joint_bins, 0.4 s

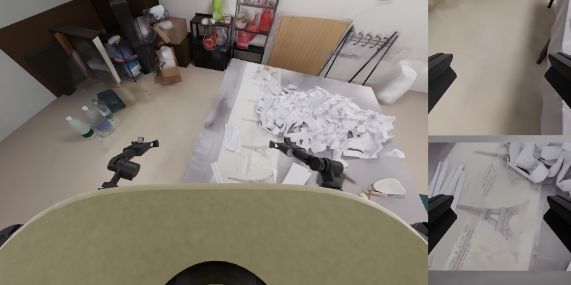R joints -99 77 100 -99 25 45 -12, 597 -399 280, 73 3 -68, 2 -100 -3, 78. L joints -81 -91 105 -99 19 45 -21, 605 405 284, 74 1 -67, 1 -100 0, 78. Torso joints 433. Base. Camera 119 0 1046, 53 0 -85, 0 -100 0

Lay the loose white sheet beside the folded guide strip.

128 128 128 128 128 128 128 255 128 128 128 128 128 128 128 255 128 134 128 136
